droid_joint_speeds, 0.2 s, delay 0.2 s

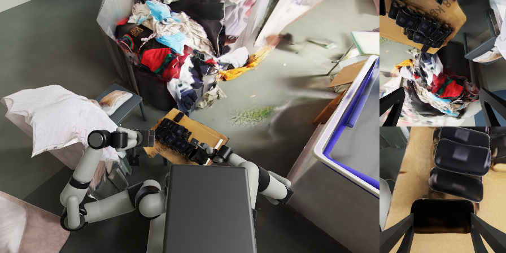R joints -10 49 -46 -134 17 52 -17, 351 7 69, 23 58 -78, 92 -39 -1, 64. L joints 52 83 117 -136 26 -66 -91, 272 246 371, 56 -2 -83, 0 100 -3, 89. Camera -198 22 1186, 55 2 -83, 6 -100 2

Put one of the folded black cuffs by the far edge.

[-0.06, 0.01, -0.03, 0.02, 0.06, 0.00, 0.03, 0.74, 0.00, 0.00, 0.00, 0.00, 0.00, 0.00, 0.00, 0.01]
